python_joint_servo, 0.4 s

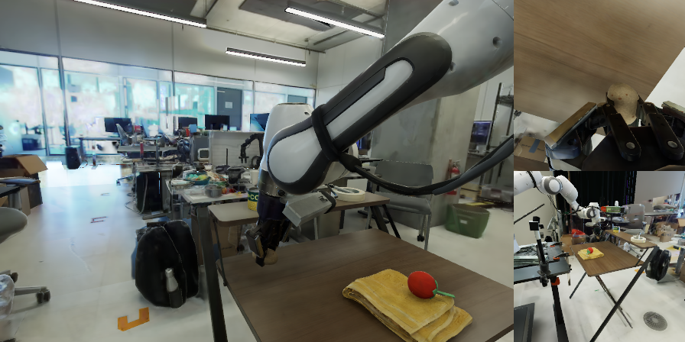R joints 19 65 3 -67 -7 141 1, 738 286 70, 16 4 -99, -41 91 -2, 30. Camera 264 527 367, 90 -40 -18, -40 -92 4
arm.servo_j([0.332, 1.139, 0.054, -1.164, -0.118, 2.469, 0.012])
arm.gripper.move(0.030)

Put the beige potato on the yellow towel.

arm.servo_j([0.320, 1.068, 0.063, -1.272, -0.109, 2.489, 0.013])
arm.gripper.move(0.000)
